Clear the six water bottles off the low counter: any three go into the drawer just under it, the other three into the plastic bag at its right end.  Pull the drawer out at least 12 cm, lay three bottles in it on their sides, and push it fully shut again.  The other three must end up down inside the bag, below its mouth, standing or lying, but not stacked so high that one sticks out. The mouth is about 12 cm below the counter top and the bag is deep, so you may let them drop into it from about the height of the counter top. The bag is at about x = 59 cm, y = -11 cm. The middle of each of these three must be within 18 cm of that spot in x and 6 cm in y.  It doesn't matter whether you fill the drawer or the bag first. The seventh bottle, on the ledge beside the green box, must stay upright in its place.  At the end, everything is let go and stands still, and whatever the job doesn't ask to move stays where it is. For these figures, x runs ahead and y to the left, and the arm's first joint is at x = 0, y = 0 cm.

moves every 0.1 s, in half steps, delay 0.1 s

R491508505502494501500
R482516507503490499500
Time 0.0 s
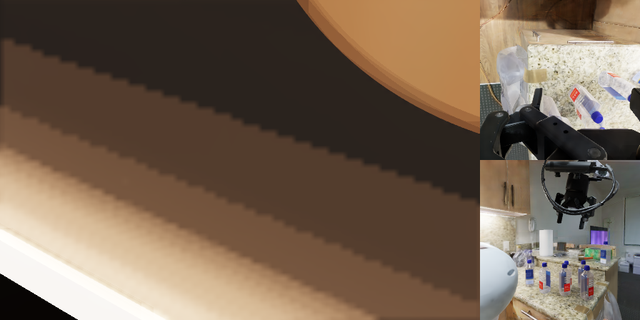C539 R547588486482596480455474415088e647539421

R460534517507478499500
R440548526510466498500
R441548529508468497500
R439554534509464495493
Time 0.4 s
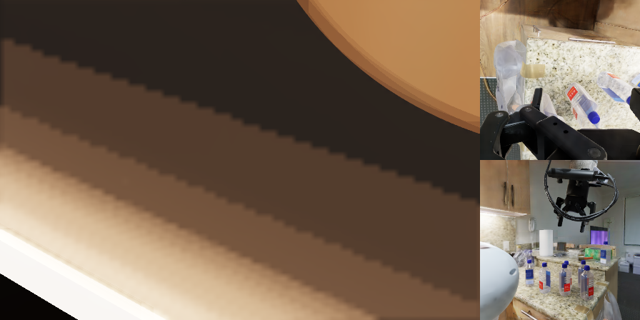C539 R541592487484597481465476410088e644537424

R437556540511462496493
R441550540511462496495
R437552540512462497500
R433550543512460497500
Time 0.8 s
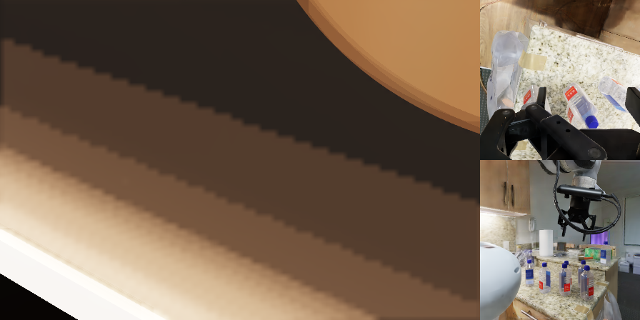C539 R532601490488598483480481404081e637532431

R438544542512462497500
R434544545512460497494
R429546547512458497494
R434542545511462496495
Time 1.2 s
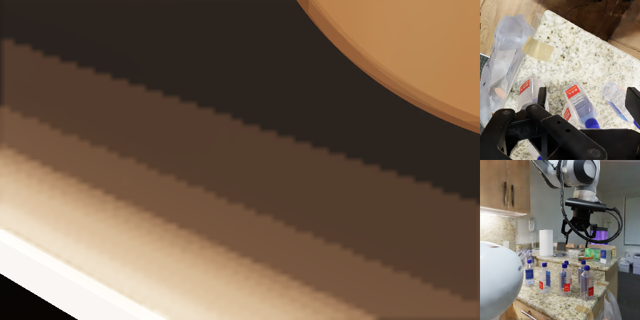C539 R523609494491599486498486401075e628529436

R430546546511460494500
R426548548513460495500
R432544546512462497500
R429548547512460497495
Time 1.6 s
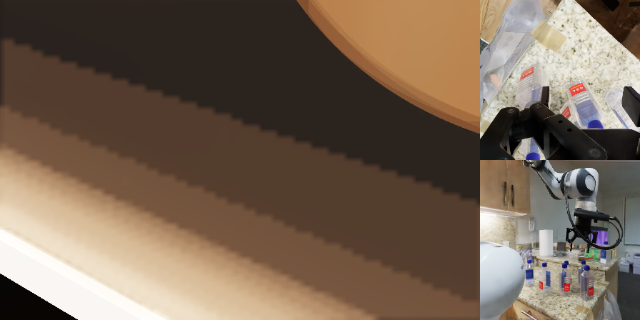C539 R514617498494599489516490402075e617527441

R426550548512458497495
R432544546512462497495
R432542545513464495500
R438538542512466497500
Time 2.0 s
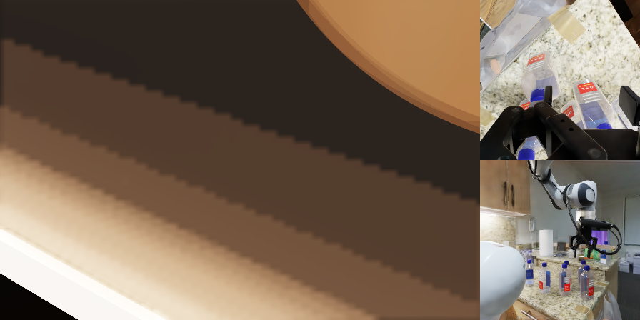C539 R505625502496600493533495406070e606527444

R443532540511470496500
R451526537510474498500
R459520534508478497500
R465514530508482497500
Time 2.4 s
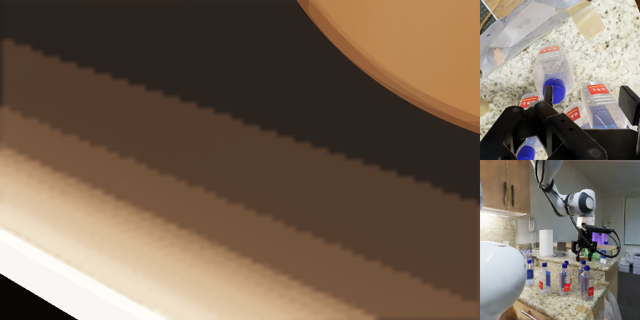C539 R499630505498600496545498411069e597527446

R471510527507484499500
R472508525507486499500
R474506524507486499500
R475506522505486498500
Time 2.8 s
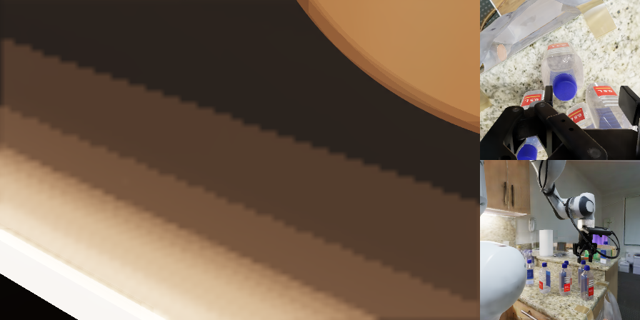C539 R496632506499600498550499413069e593528447

R475508522505486498500
R480504522505490498500
R483502519504492500500
R486498518504494500500
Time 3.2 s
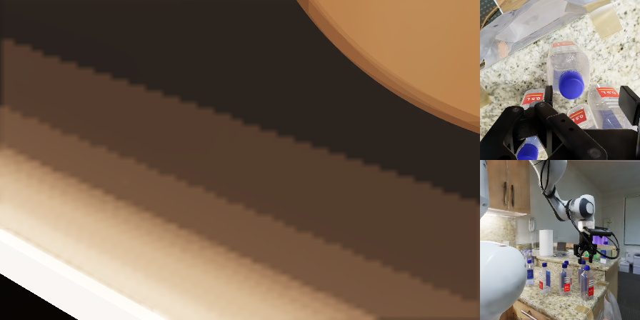C539 R495634507499600498553499415069e591529448

R489496515504494500500
R489494515
R489494515
R490496513
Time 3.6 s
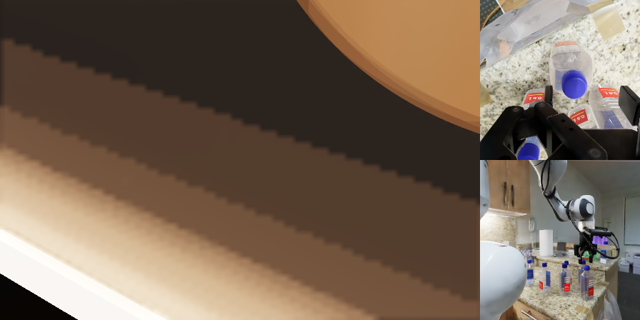C539 R494633508499600499554500416069e590529448

R494500508
R498502505
hold
hold
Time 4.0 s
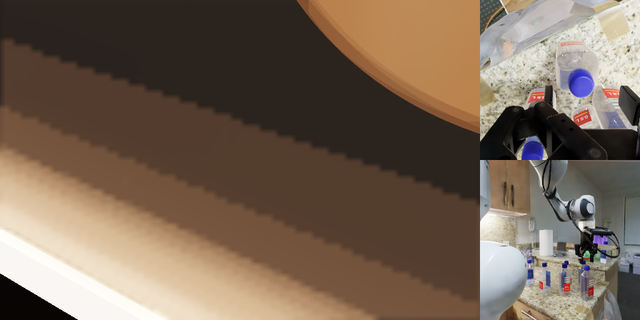C539 R493633509500600501555501417069e589529448

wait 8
R501512498
R503524499
R502534501
R503542499
R503542499
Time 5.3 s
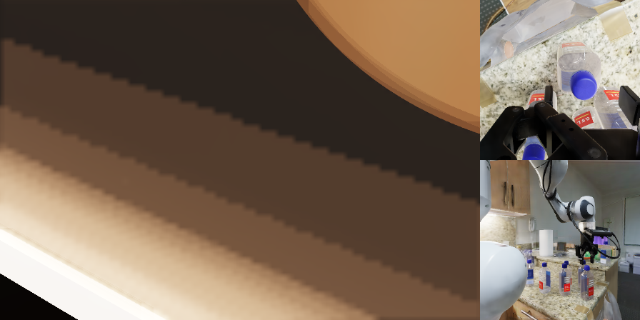C539 R493636509500600501555501417069e588529449

R503540499
R503532499
R502526496
R502520496
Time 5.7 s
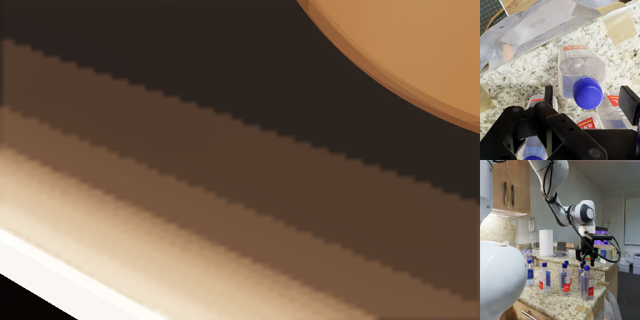C539 R493640510500600502555501417069e586530449

R502516495
R502512495497502503460
R502512495497502503460
R502510495497502503460
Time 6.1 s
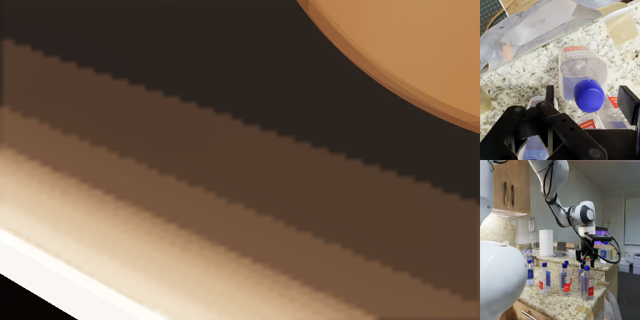C539 R493640510500600502555501417058e586530449

R502510495497502503460
R501510492497502503460
R502506495497500501460
R502502496497500501469
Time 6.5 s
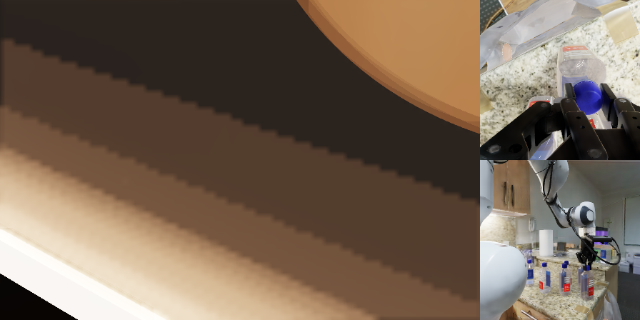C539 R493641510500600501555501416030e586530449

R502502496497500501469
R502502496498500499469
R502502496
R502502496
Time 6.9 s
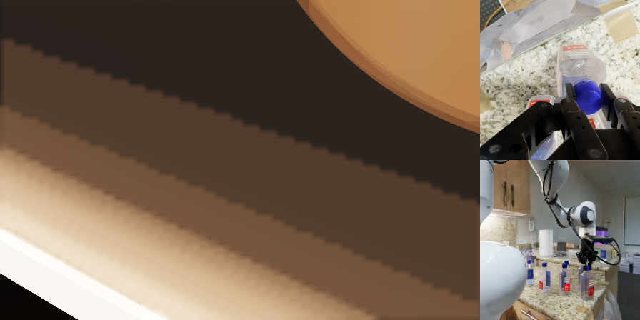C539 R493641510499600500555501416030e587530449

R502502496
R502502496
R503492497
R503482499
R510460507
R518438514500498500490
R536434538500492500490
R550434559500488500490
R554446565501486498490
R561458575503484499490
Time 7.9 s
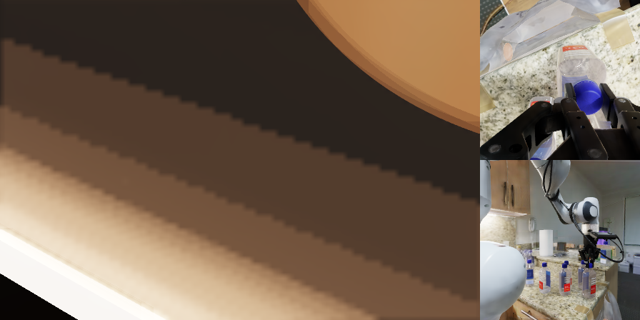C539 R498636515498600499558500419030e590529449

R562466578503480497490
R552470565503482497490
R549484557502480495490
R545494551502476495490
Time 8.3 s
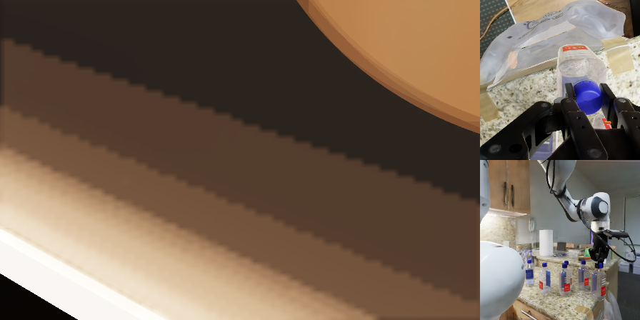C539 R506635524497600499565501424030e592529451

R533524539502476496490
R523554528503476497490
R511568520503480497490
R500582515503482497490
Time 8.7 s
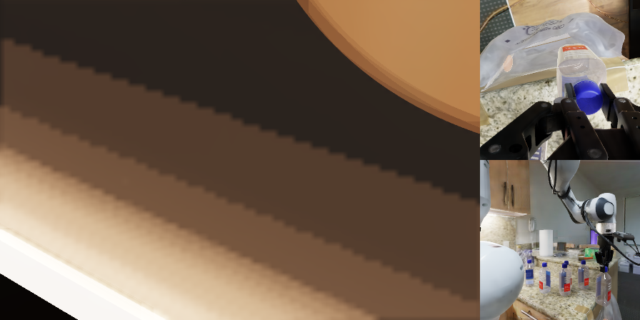C539 R511641528499600499574500433030e590529452

R496586514503482499490
R492588514504482502490
R492584514504484502490
R492576514504486502490
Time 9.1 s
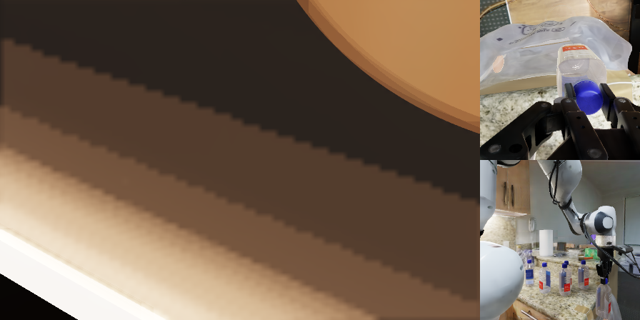C539 R511655527500600499580499440030e584531454

R492562514504486502490
R490548513504488502490
R490536513502490501490
R490520513502494501490
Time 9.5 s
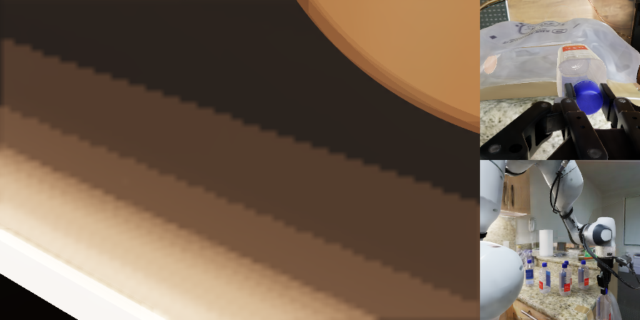C539 R511665527500600499583499445030e579534456

R490514513503494503490
R487510514503496503490
R488510512503496503490
R489512510
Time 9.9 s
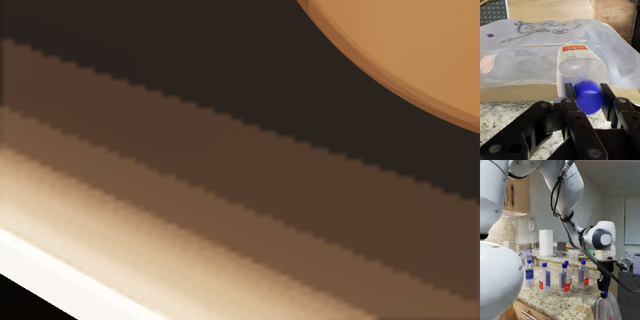C539 R511669527500600499584499446030e576535457

R491514511504496502490
R491514511504494502490
R491510511
R488502512
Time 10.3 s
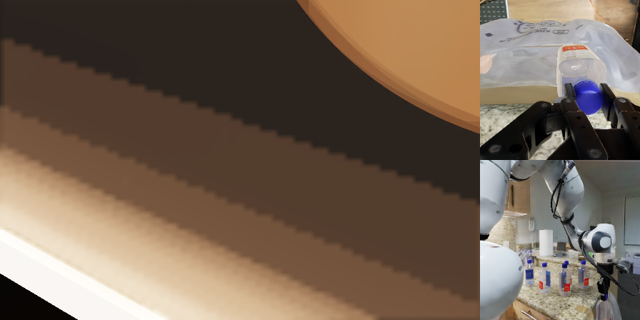C539 R511672527500600499586499448030e575536458

R488496512
R488492512
R488492512
R488492512
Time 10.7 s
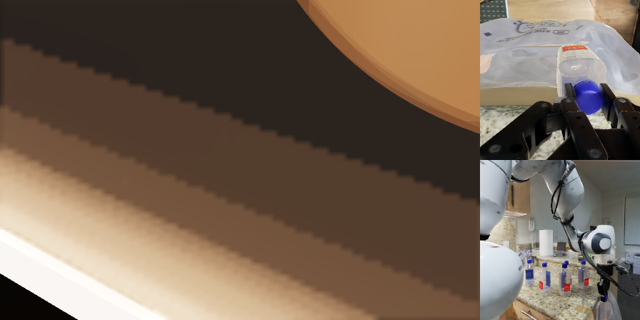C539 R511672528500600499586499449030e574536458

R491492511
R492492509
R493494506
R496496505
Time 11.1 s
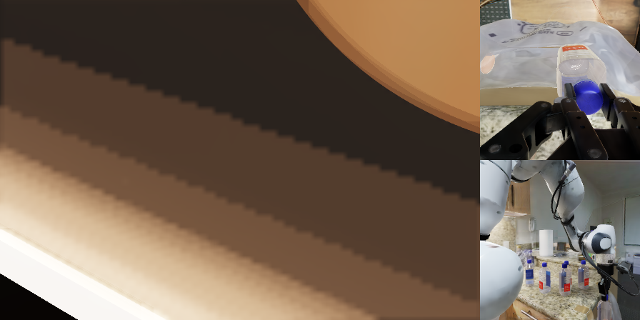C539 R510671529499600500586501449030e574536458

hold
hold
hold
hold
R501502498498500499517
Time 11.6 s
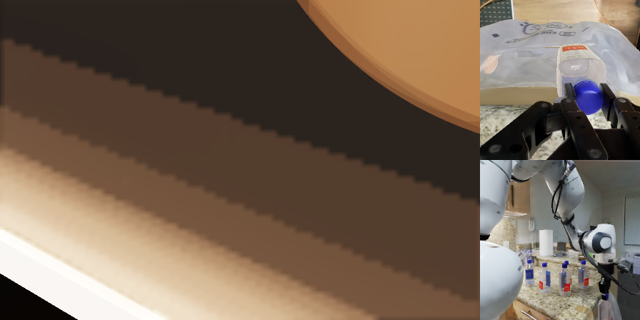C539 R510671529499600501586501449030e574536458

R501502498498500499517
R501502498498500499517
R501500498498500499512
hold
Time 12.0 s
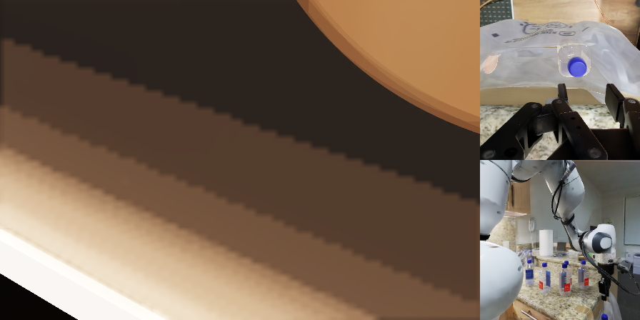C539 R510671529499600500586501449048e574536458

hold
hold
hold
hold
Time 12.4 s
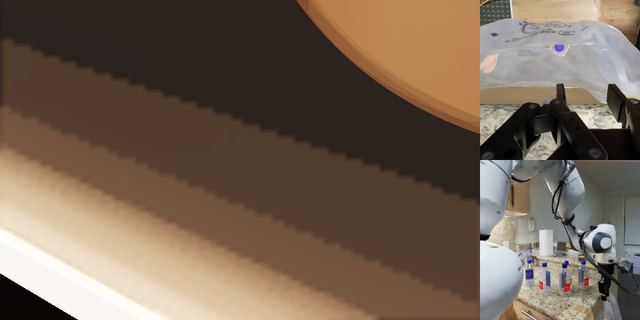C539 R510671529499600500586501449048e574536458

hold
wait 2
R489490495
R478480490
R449452477
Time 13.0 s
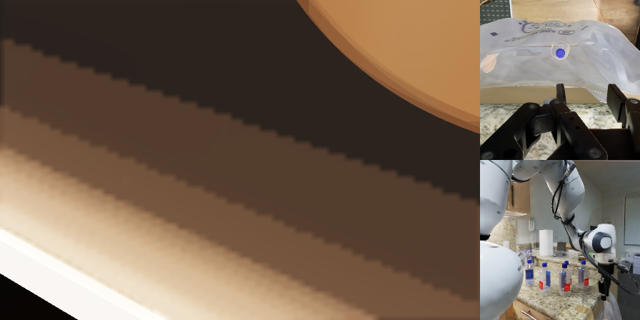C539 R509671529499600499586500449048e574536458

R424430464
R403406453503504499506
R394392447503504499506
R394386447503504497507
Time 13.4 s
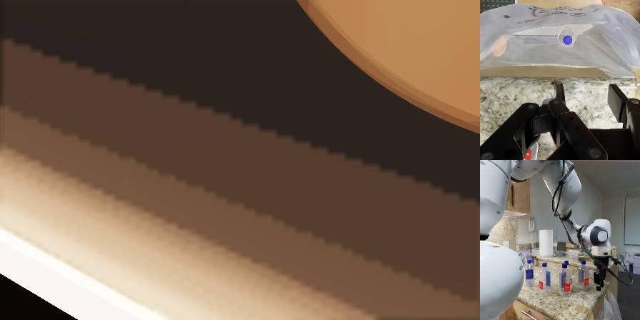C539 R498663524498600498587500450051e573536456

R399386451505504498500
R403386457506504496505
R406388461506504496500
R412382466506504496505
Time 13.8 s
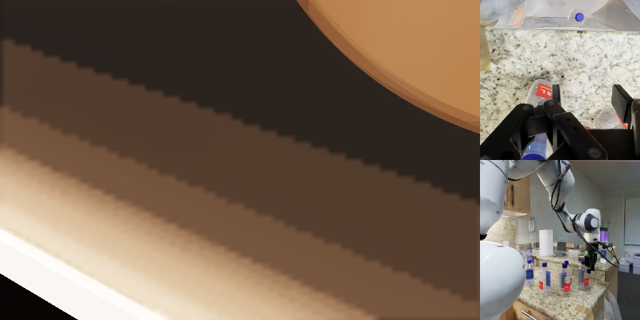C539 R479644514498600497587501451059e573536453

R416378472506504496500
R427408481507506494505
R439442489509506495500
R453476497509506495500
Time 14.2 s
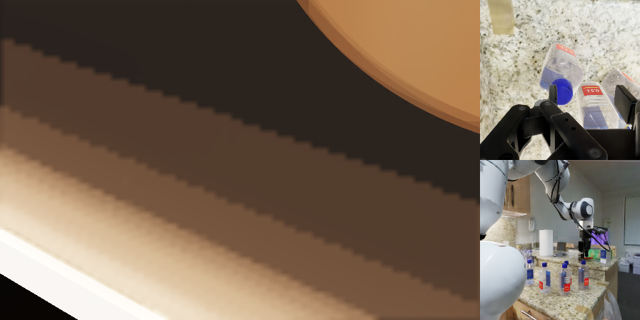C539 R467627507497600496587501451064e571536452

R469508506510506493500
R481524509510506493500
R488526512509506495500
R491524511509506495500
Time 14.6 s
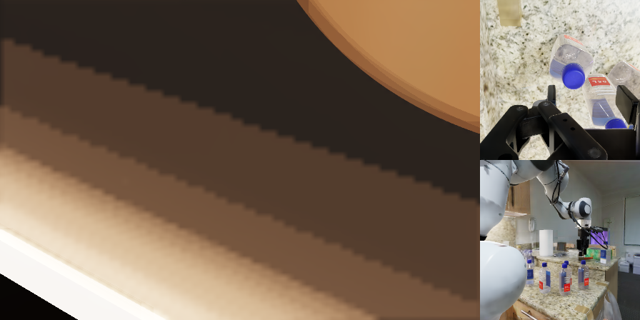C539 R464629506498600496587500451064e568538452

R489518510508506497500
R487516510509506500500
R487514510509506500500
R487512510508506501500
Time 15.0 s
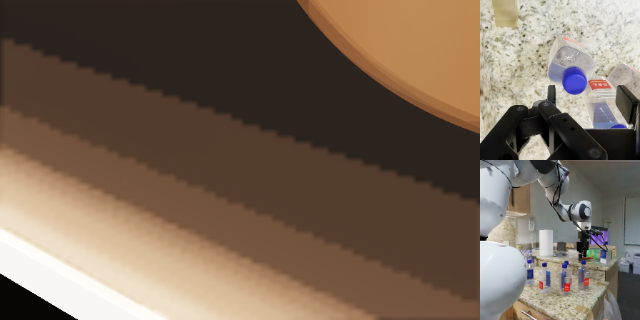C539 R464632506500600496587498451064e566539452

R487508510508506501500
R487504510510506502500
R489500510510506502500
R489500510510506502500
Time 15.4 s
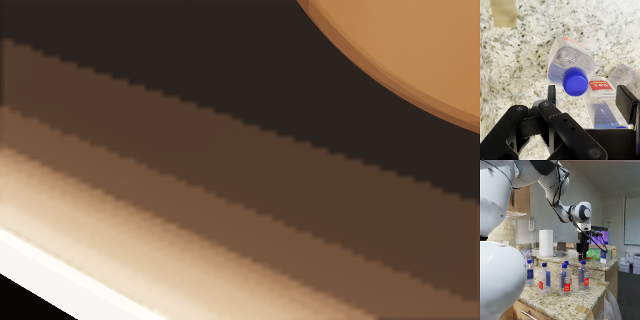C539 R463633506500600496587498451064e565539452

R491500511508506501500
R491500511508504501500
R493500510508504501500
R494500508506502501500
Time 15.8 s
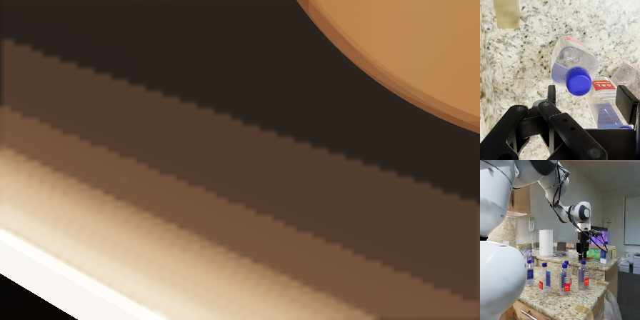C539 R462633507499600498586500449064e565539452

R498500505
R503502503
R503500503
R503500503
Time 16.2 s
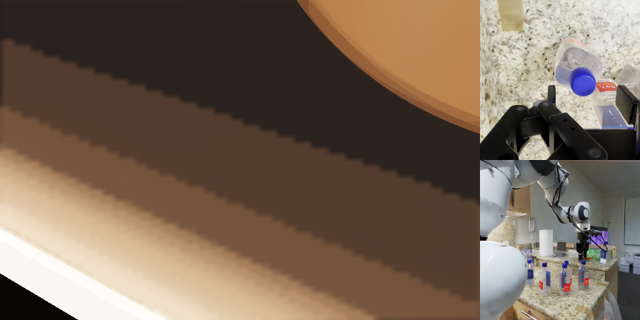C539 R462633507499600500586501449064e565540452

hold
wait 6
R503514499
R503528499
R503536499
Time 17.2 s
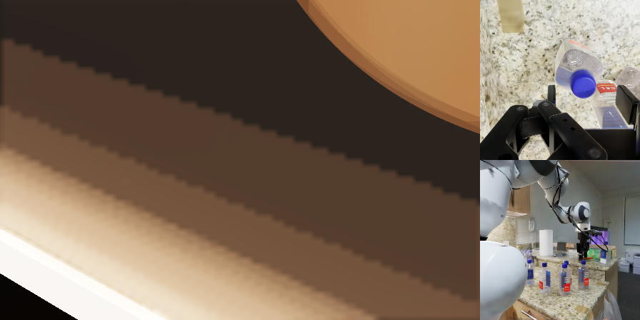C539 R462634508499600500586501449064e565540452

R503542499
R502536496
R502530496
R502522495
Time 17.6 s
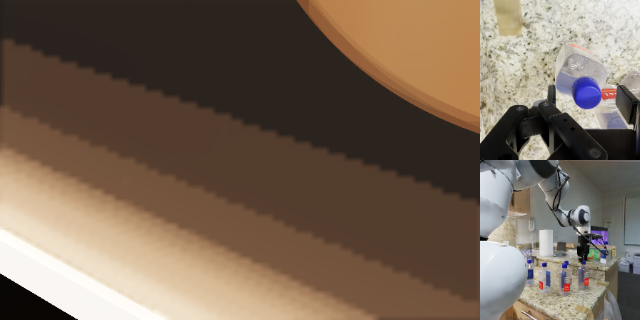C539 R462640508500600501586500448064e563541452

R502518495
R502512495
R501508492
R501506492497498501460
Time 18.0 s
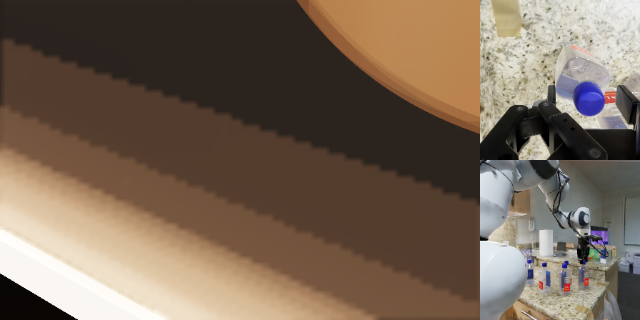C539 R462642508500600501586500448064e563541453

R501504492497498501460
R501504492497500501460
R501504494497500501460
R501502494497500501460
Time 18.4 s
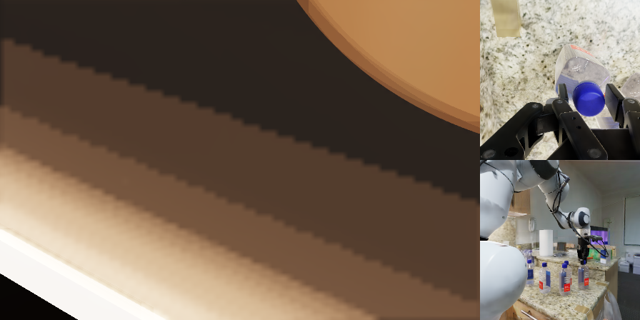C539 R462642508500600501586500448039e562541452

R501502494497500503465
R501502494497500503469
R501502494497500501469
R502502495497498501469
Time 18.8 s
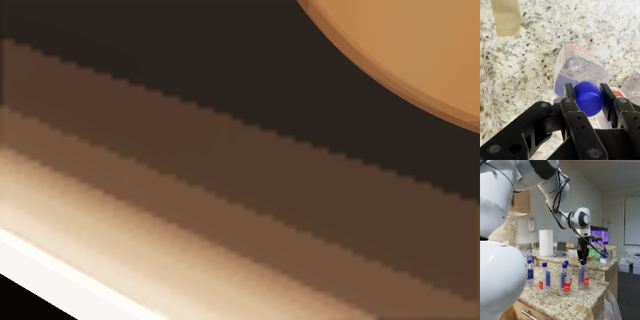C539 R462642508500600501586500448031e562541452

R502500495
R503500497
R503500497
R503500497
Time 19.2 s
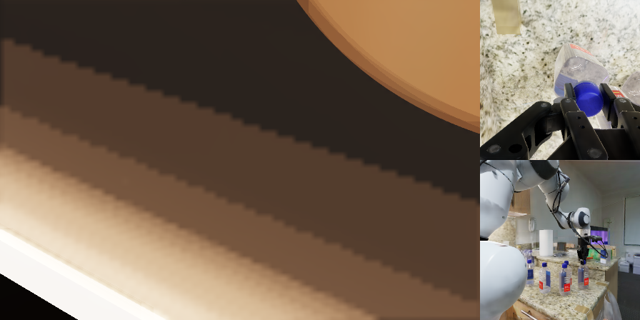C539 R462642508499600500586500449031e563541453

R504490500
R504480500
R510458511
R516436522
R532436547
